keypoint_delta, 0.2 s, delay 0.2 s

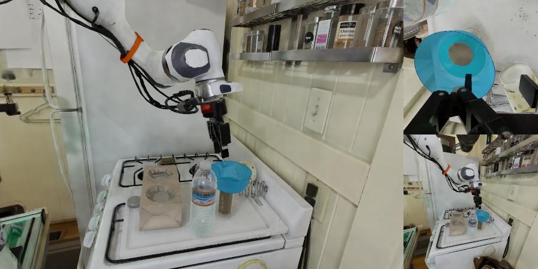R 74 270 614, 22 96 -16, -23 21 95, 60. Camera 501, 2 33 94, 100 -5 0

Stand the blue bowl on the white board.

R507524497499500499499500499
